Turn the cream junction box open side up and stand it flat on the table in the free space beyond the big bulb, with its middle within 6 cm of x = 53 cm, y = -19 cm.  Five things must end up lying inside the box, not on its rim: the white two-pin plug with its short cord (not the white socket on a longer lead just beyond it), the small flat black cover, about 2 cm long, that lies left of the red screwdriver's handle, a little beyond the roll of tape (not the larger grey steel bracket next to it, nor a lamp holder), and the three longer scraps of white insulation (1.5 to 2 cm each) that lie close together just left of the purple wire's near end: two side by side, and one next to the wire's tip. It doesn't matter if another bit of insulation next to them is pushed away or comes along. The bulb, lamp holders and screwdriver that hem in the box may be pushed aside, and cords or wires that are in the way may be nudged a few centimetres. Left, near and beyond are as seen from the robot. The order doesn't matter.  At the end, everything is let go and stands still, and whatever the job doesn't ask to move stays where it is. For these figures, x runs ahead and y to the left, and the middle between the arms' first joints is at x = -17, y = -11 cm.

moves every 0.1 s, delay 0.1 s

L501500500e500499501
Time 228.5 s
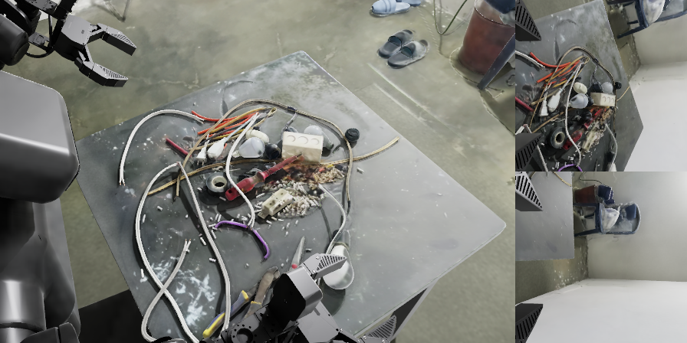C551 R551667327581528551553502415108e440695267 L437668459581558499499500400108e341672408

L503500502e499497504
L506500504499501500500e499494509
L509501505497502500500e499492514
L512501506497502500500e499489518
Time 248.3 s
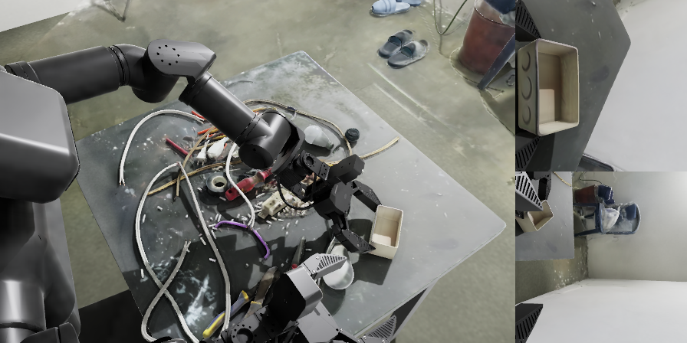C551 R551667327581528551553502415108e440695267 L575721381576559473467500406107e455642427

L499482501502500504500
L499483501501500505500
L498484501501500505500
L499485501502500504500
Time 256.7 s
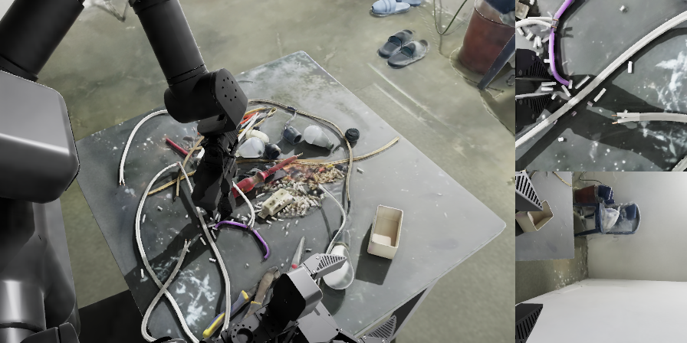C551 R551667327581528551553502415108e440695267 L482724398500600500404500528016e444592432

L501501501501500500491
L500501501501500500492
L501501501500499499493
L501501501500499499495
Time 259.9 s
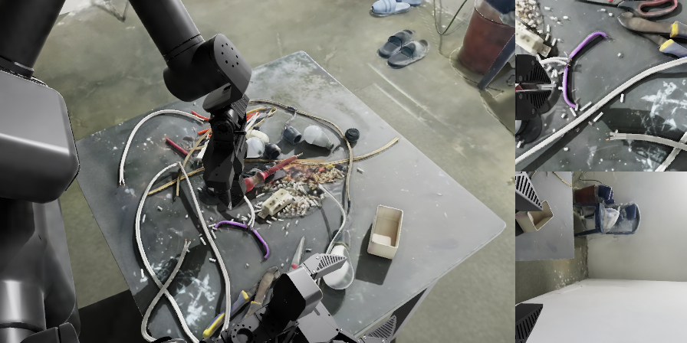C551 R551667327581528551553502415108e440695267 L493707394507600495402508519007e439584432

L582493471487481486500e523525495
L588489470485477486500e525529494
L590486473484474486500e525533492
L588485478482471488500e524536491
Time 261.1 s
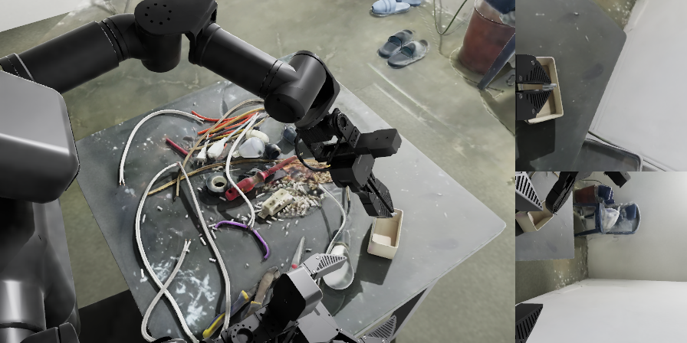C551 R551667327581528551553502415108e440695267 L574701382559578480458508409007e460622422

L505509507494491503500e502511496
L502504503498496501500e501505498
hold
hold
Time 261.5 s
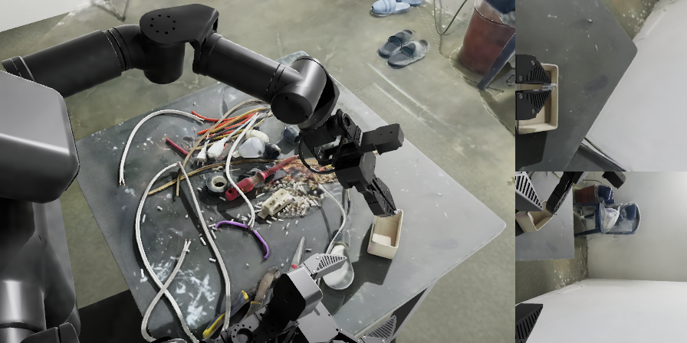C551 R551667327581528551553502415108e440695267 L576704385559579481469500405007e461627420

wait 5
L503509499e502507495
L507525498e506520486
L506530497500501500500e506523483
L502518498e503513491
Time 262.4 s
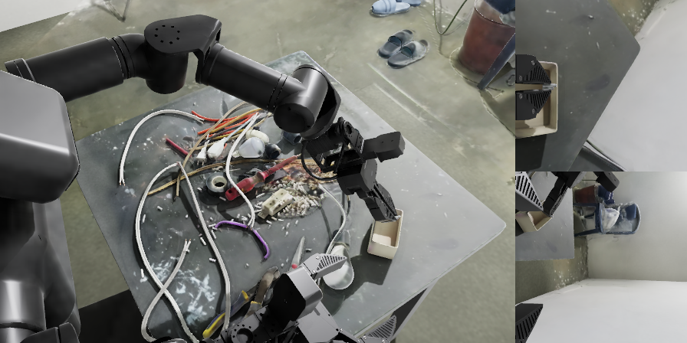C551 R551667327581528551553502415108e440695267 L577712384558579481468501405007e462631418

L502503501
L502498501
hold
L501499500
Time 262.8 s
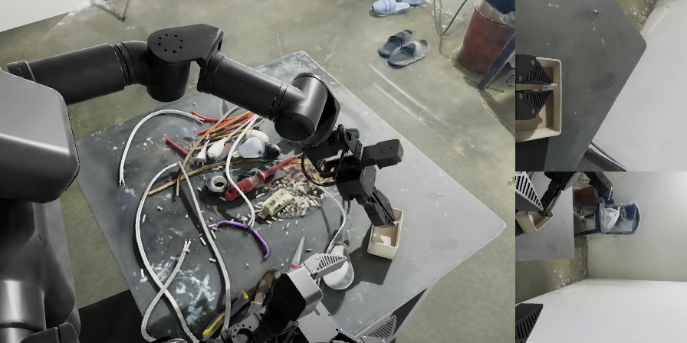C551 R551667327581528551553502415108e440695267 L578713384558579481468500405007e463633416

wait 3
L501499500500500500515
L501499500500500500515
L500500500500500500512
L500500500500500500505
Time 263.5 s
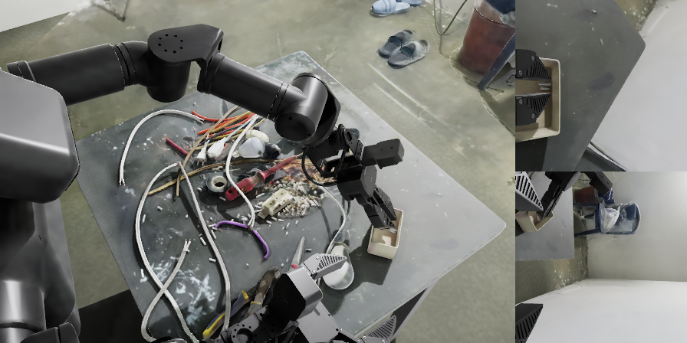C551 R551667327581528551553502415108e440695267 L578713384558579480468500405020e463633416

hold
hold
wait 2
L498494501
L497488501
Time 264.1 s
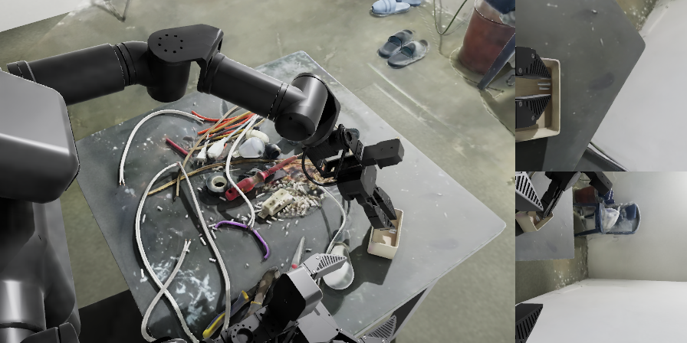C551 R551667327581528551553502415108e440695267 L578713384558579480468500405021e463633416

L497485502
L496485500
L496486501
L496486500
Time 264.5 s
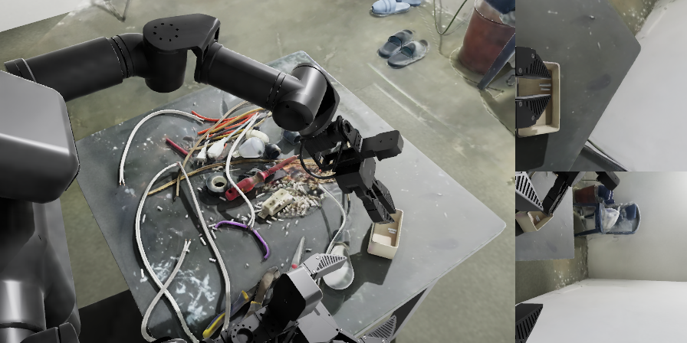C551 R551667327581528551553502415108e440695267 L576707385558579481468500405021e461630419

L498492500
L499497499
L499501499
hold
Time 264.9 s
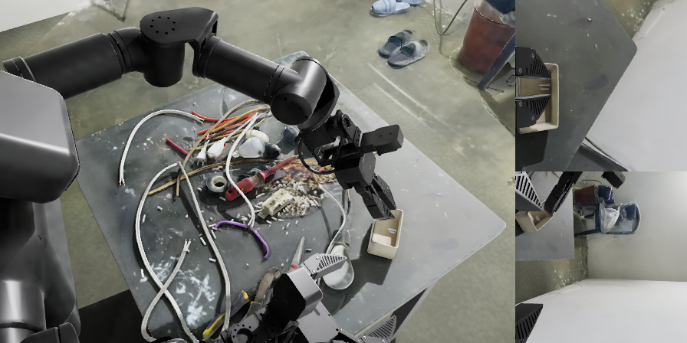C551 R551667327581528551553502415108e440695267 L576704385559579480468500405021e461628421

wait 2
L499500500e500499501
L497498501499498500500e497498505
L493495502498496500500e494496511
L488494501497495500500e491493516
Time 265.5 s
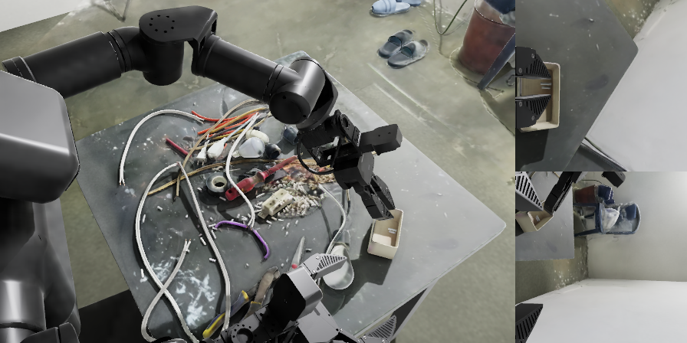C551 R551667327581528551553502415108e440695267 L575704385559579481470499405021e460628423

L482494501497493501500e488491520
L474497503497491503500e484490523
L466499505497490505500e481490525
L456502507497488507500e478489526
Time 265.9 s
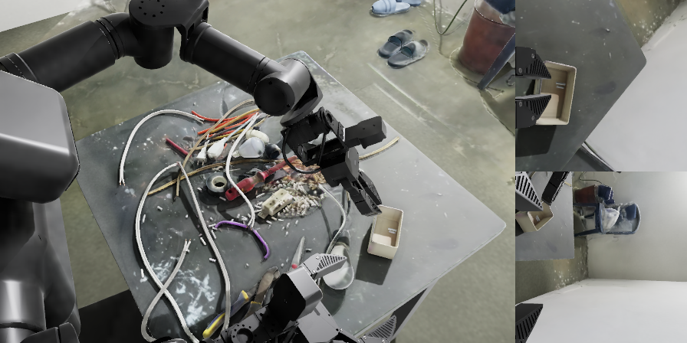C551 R551667327581528551553502415108e440695267 L566702387559580485483493402021e454624431

L446505507496487510500e475489527
L436509507497487513500e473489526
L429511507498487516500e472490524
L421512506498487518500e471491522
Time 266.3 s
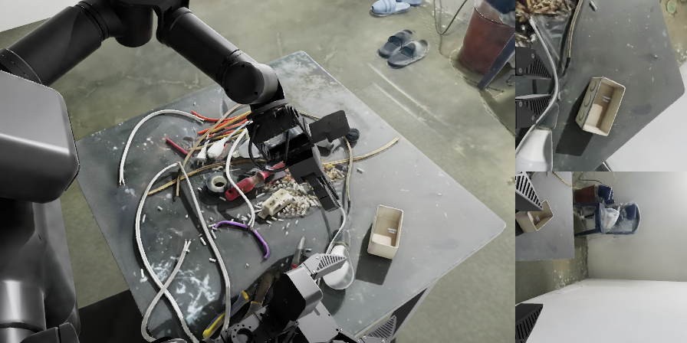C551 R551667327581528551553502415108e440695267 L542705391547588492506488401021e444620442

L417511505499488519500e471492520
L416510503500490519500e472494518
L419506500501492519500e474496515
L425503499501494518500e477497512
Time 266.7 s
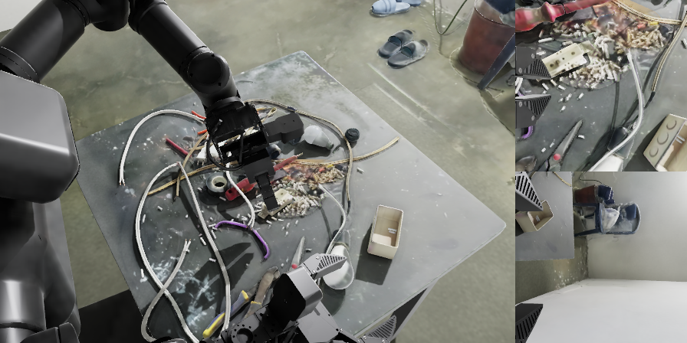C551 R551667327581528551553502415108e440695267 L508709394521598498528492404021e432617450

L438501498500496515500e481497509
L453500499500497511500e486498506
L473499499501498506500e492499504
L489500499e497500501
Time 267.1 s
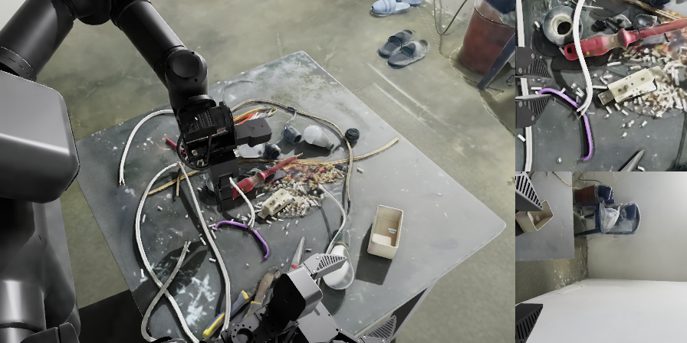C551 R551667327581528551553502415108e440695267 L485709394501600500534499406021e425616454

L497500499
hold
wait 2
L499505504500500500494
L498510507500501500494
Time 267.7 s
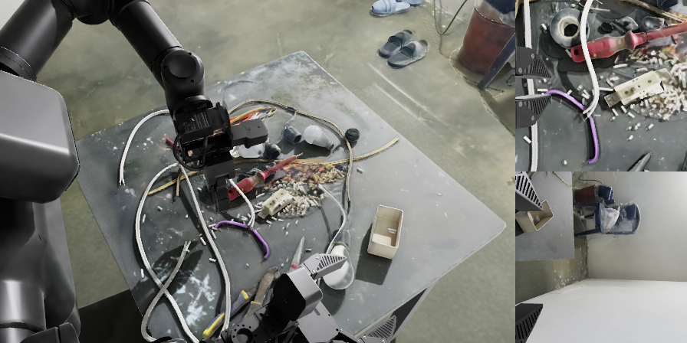C551 R551667327581528551553502415108e440695267 L483709394501600500534500406020e424617454

L498513508500501501491
L498513508500501501493
L499509506
L499511502
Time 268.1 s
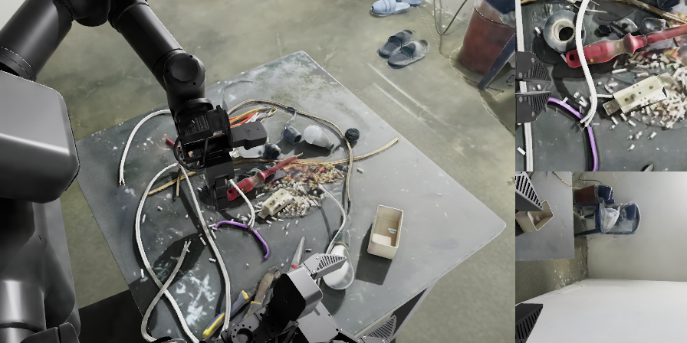C551 R551667327581528551553502415108e440695267 L483714397500600501533501406011e424618455

L500514500
L499514500e500511500
L499513500e500511500
L500513500
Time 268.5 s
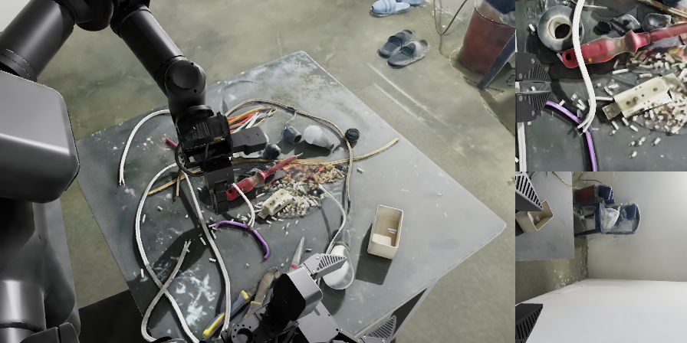C551 R551667327581528551553502415108e440695267 L482719397500600501533501406011e424621455

L501513500
L500508500
L499506499
L500506499
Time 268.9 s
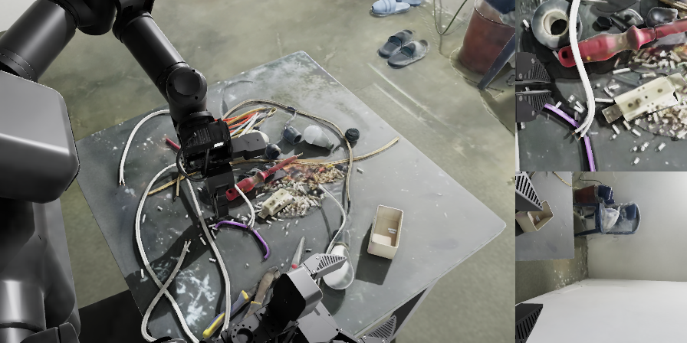C551 R551667327581528551553502415108e440695267 L483722397500600500533500406011e425623454

L501505496
L503502493
L502501494
L502500495
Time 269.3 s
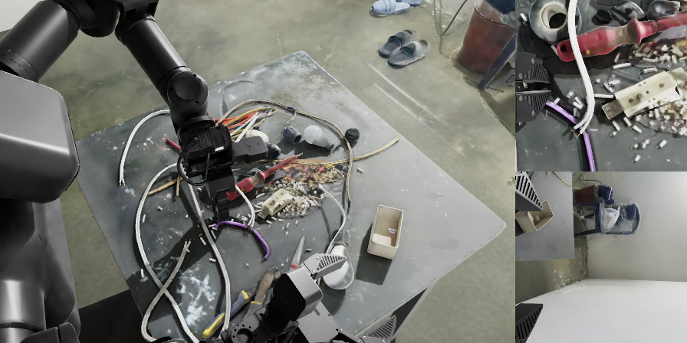C551 R551667327581528551553502415108e440695267 L483724395500600500533500406011e426624454

L502500494
L502500493
L501501496
L501501496
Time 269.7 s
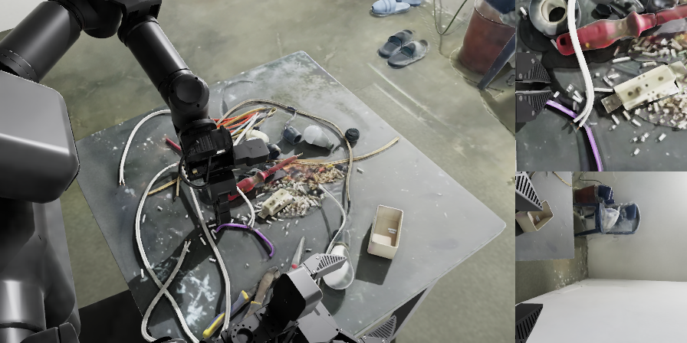C551 R551667327581528551553502415108e440695267 L484724394500600500533500406011e428624453

L501500496e500506500
L499500497e498506501
L497501498
L497501498
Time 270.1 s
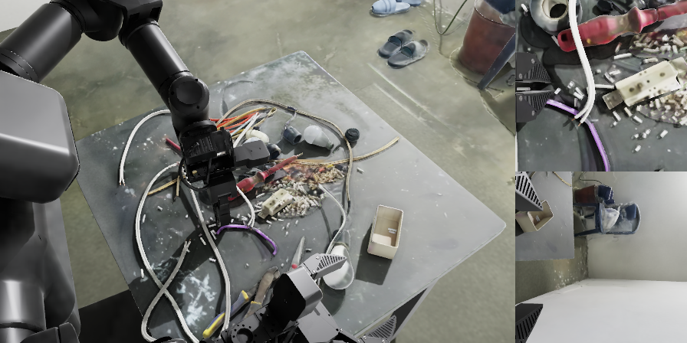C551 R551667327581528551553502415108e440695267 L484724393500600500533500406011e428625453

L497501498
L497501499
L497501499
L497501499
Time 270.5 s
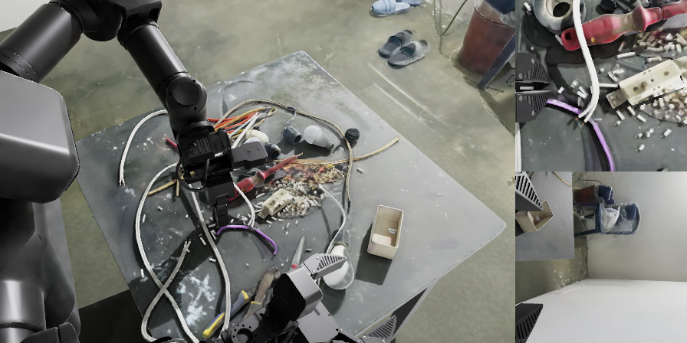C551 R551667327581528551553502415108e440695267 L483724392500600500533500406011e427626453

L497501499
L497501499
L497501499
L497501499
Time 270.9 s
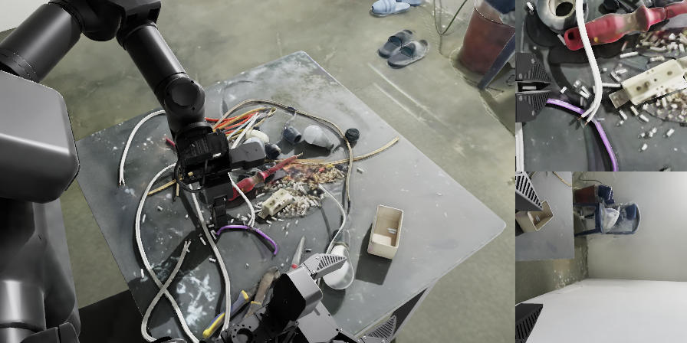C551 R551667327581528551553502415108e440695267 L482724392500600500533500406011e427626453

L497501500
L496501500
L497501500
L498501499
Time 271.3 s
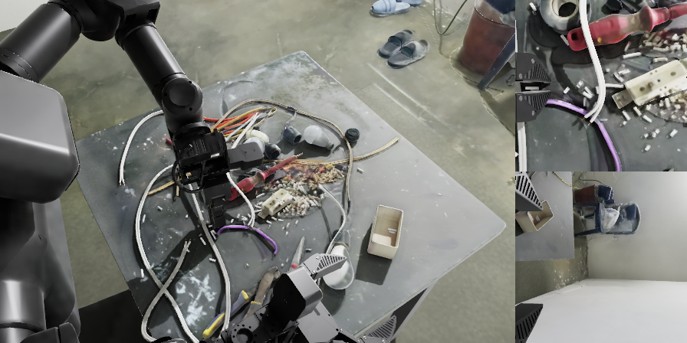C551 R551667327581528551553502415108e440695267 L481724391500600500533500406011e426626454

L498501499
L497501499e496505501
L497501499e496505501
L498501499
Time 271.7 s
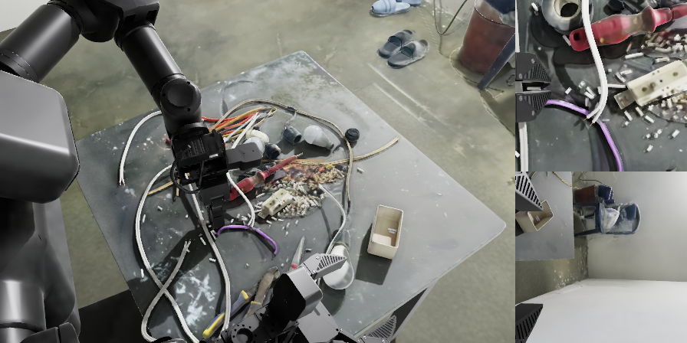C551 R551667327581528551553502415108e440695267 L480724391500600501533500406011e426627454

hold
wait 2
L499501499499500500495
L499501500499500500495
L499501500500500500495
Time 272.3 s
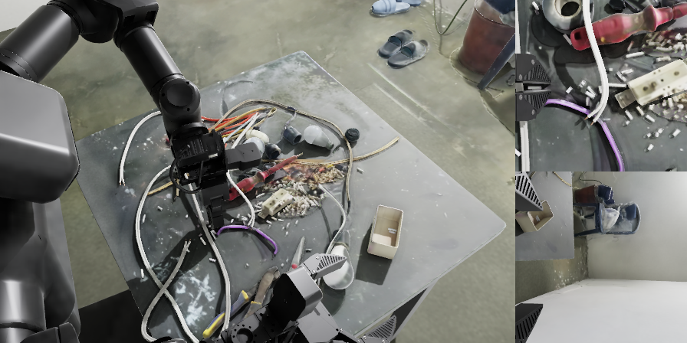C551 R551667327581528551553502415108e440695267 L480724391500600500533500406007e425627454

L500501500500500500495
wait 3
L500501500500500500504
L500495500
L500489500
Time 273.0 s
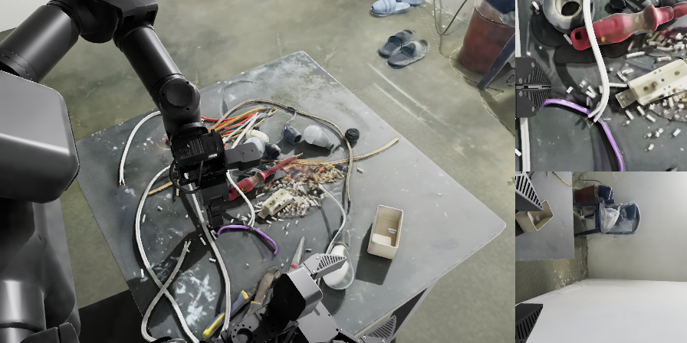C551 R551667327581528551553502415108e440695267 L480724391500600500533500406002e425627454

L501484500
L503482500
L503482500
L503485499
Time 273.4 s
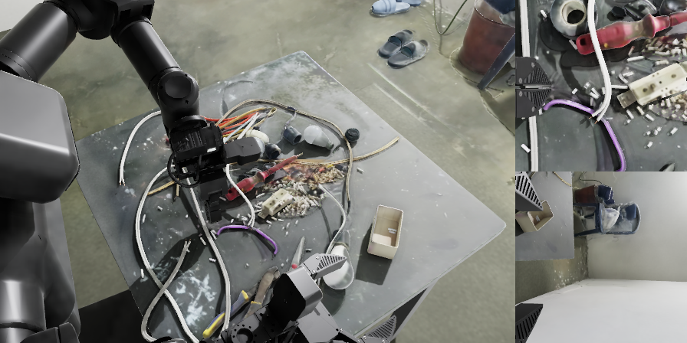C551 R551667327581528551553502415108e440695267 L479719391499600500533500406002e424625455

L503486499
L502484499
L503483500
L503483500
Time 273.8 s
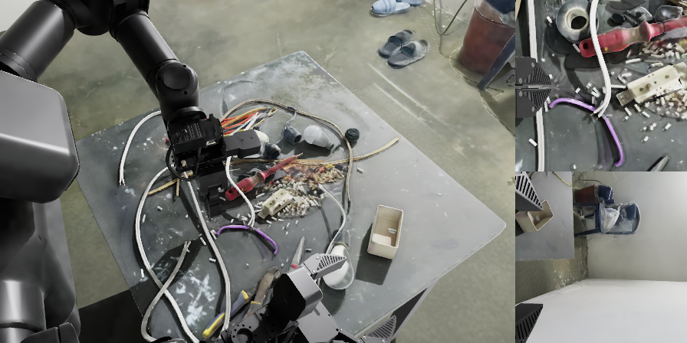C551 R551667327581528551553502415108e440695267 L479713391499600500533500406002e423623455

L502483499
L502485499
L502491499
L502496500
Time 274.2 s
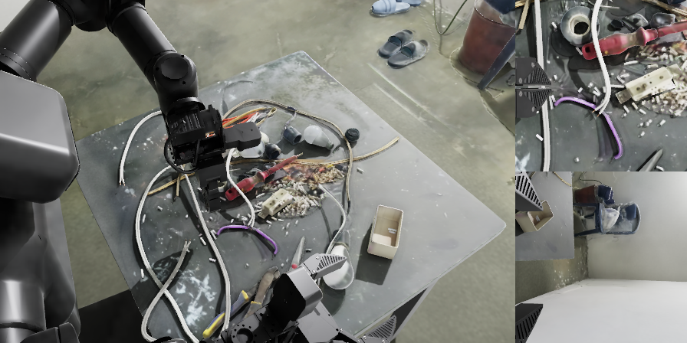C551 R551667327581528551553502415108e440695267 L479708391500600500533500406002e422621455

L502498500
L502498500
L502498500
L502498500
L502498499
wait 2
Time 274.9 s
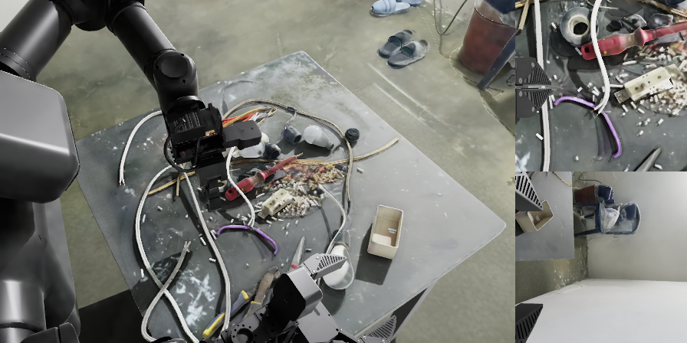C551 R551667327581528551553502415108e440695267 L480708391500600500533500406002e422621455

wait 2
L505500500500501499500e502500499
L520500500500501495500e507500497
L541500500499502490500e512500495
L558500499498504486500e518500492
L571497500499506483500e522501489
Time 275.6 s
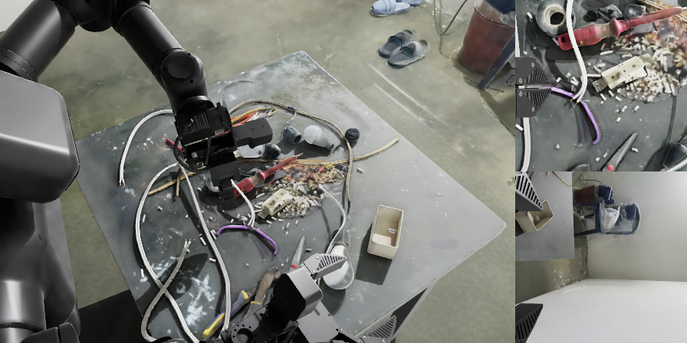C551 R551667327581528551553502415108e440695267 L492707390511599498530495405002e426620454

L580494499499508481500e526502486
L585491498499509480500e528502484
L585488498501511481500e530503481
L580487496502512482500e530504478
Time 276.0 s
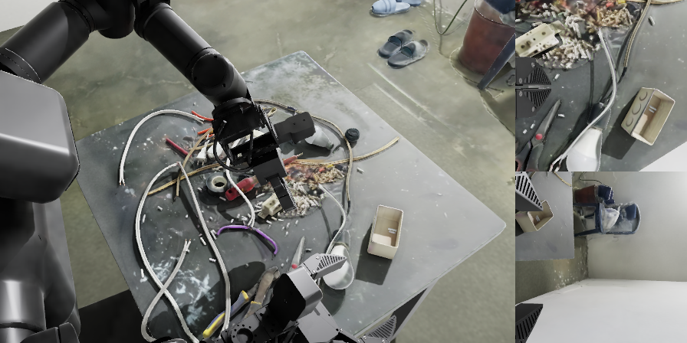C551 R551667327581528551553502415108e440695267 L527704389539592492513486402002e437621447

L575487495502513484500e530505476
L566490496503514487500e528505475
L558491498504513489500e527505474
L548495500505511492500e524506474
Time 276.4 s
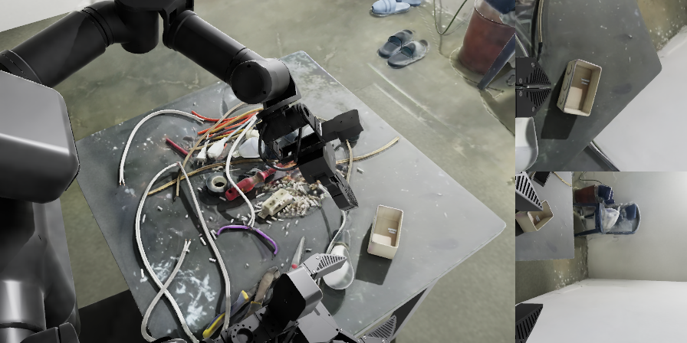C551 R551667327581528551553502415108e440695267 L557698385557581485488489401002e449622437

L538499500505510495500e521506474
L529502501504509498500e518506475
L522504504504507499500e515505478
L515505505503504500500e511504482
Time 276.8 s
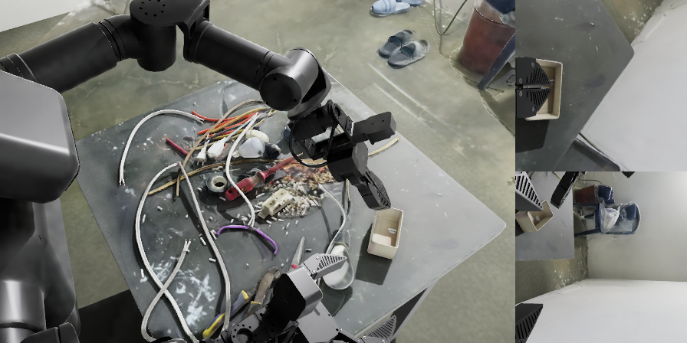C551 R551667327581528551553502415108e440695267 L572697384560578480472497404002e457624427

L509505504502503501500e508504486
L505504502e505503491
L501503501e502502496
L499503501
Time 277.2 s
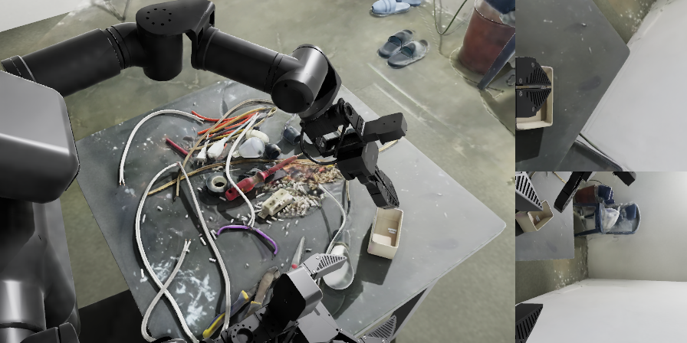C551 R551667327581528551553502415108e440695267 L576698385559578480468499405002e460625422

L499502501
L499502501
L499502501
L499502501
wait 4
L501511498e503502494
L504533496500500501500e508507484
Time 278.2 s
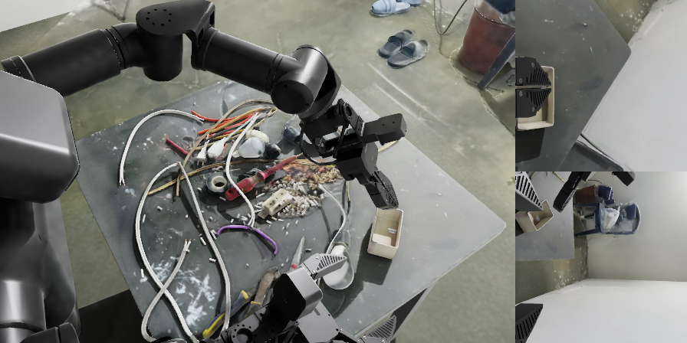C551 R551667327581528551553502415108e440695267 L576699385559578480468499405002e461626421

L506546497e512512476
L506537503502500500500e509511480
L503516507e503505492
L501502504
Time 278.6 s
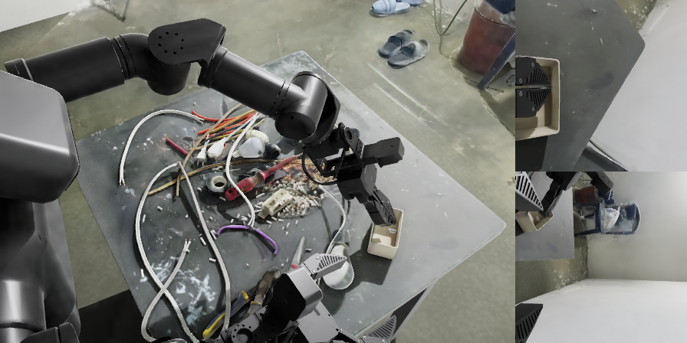C551 R551667327581528551553502415108e440695267 L578713384558579480468500405002e464629415

L501498501
L501498500
L501498500
L502498500
L501499500
hold
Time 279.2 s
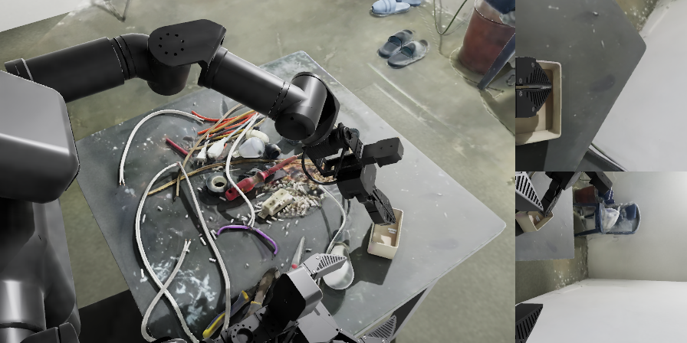C551 R551667327581528551553502415108e440695267 L578713385558579480468500405002e464629415

hold
hold
L501499500500500500517
L501499500500500500517
L500500500500500500513
